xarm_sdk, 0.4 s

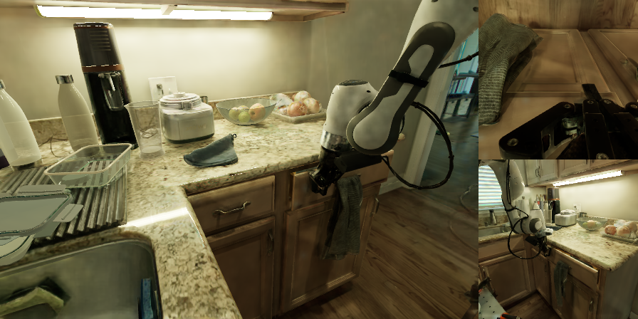R 542 107 -97, 16 -3 -99, 20 98 0, 0. Camera 149 697 312, 76 -51 -40, -57 -82 -4
arm.set_servo_cartesian([542.2, 106.8, -97.5, -179.9, 9.2, 168.2])
arm.set_gripper_position(0)

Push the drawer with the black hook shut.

arm.set_servo_cartesian([572.1, 104.5, -105.6, -179.7, 11.8, 168.6])
